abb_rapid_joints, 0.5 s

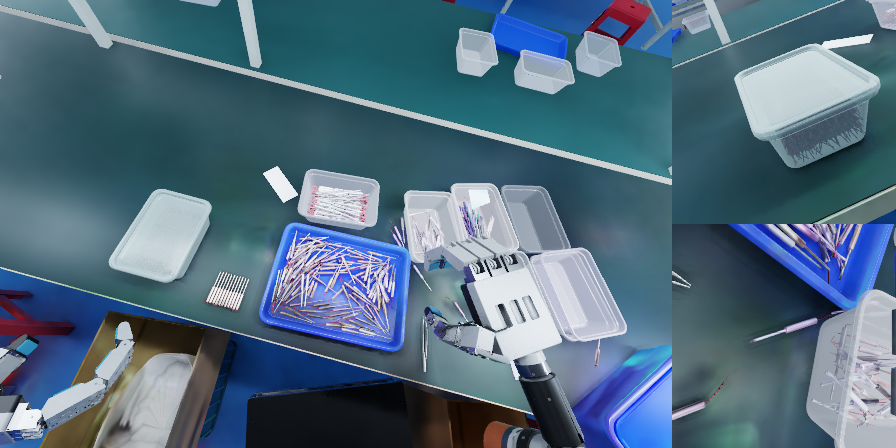R joints 92 -109 56 89 -93 -23 -105, 423 -195 120, 17 11 -98, -91 40 -11, 62, tips -100 -56 142, -115 -135 144, -87 -150 140, -60 -166 137. L joints -94 -52 -122 92 -102 -129 -27, 391 472 107, 94 -1 -35, -1 -100 1, 106, tips -104 46 145, -136 172 142, -106 187 141, -75 199 139. Camera 348 62 631, 41 -12 -90, -9 -99 10
T_ROB_R: MoveAbsJ [91.6,-108.8,56.2,88.8,-92.7,-23.0,-104.9], vmax, fine, tool0;
T_ROB_R: g_MoveTo 62.5;
T_ROB_R: Set_thumb [-100.0,-56.4,141.5];
T_ROB_R: Set_index [-115.5,-134.9,143.6];
T_ROB_R: Set_middle [-87.4,-149.8,140.2];
T_ROB_R: Set_ring [-60.4,-166.0,137.2];
T_ROB_L: MoveAbsJ [-94.2,-51.9,-122.3,92.0,-102.0,-129.0,-27.3], vmax, fine, tool0;
T_ROB_L: g_MoveTo 106.4;
T_ROB_L: Set_thumb [-103.8,45.5,144.7];
T_ROB_L: Set_index [-135.7,172.5,141.7];
T_ROB_L: Set_middle [-105.6,186.9,140.9];
T_ROB_L: Set_ring [-74.6,198.9,138.9];

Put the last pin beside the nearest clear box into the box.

T_ROB_R: MoveAbsJ [88.7,-106.7,53.6,94.3,-83.4,-26.5,-113.8], vmax, fine, tool0;
T_ROB_R: g_MoveTo 65.4;
T_ROB_R: Set_thumb [-99.3,-56.1,141.7];
T_ROB_R: Set_index [-115.1,-134.4,143.5];
T_ROB_R: Set_middle [-87.2,-149.5,140.1];
T_ROB_R: Set_ring [-60.2,-165.7,137.1];
T_ROB_L: g_MoveTo 108.8;
T_ROB_L: Set_thumb [-103.5,46.0,144.5];
T_ROB_L: Set_index [-135.3,171.9,141.8];
T_ROB_L: Set_ring [-74.5,198.8,138.9];
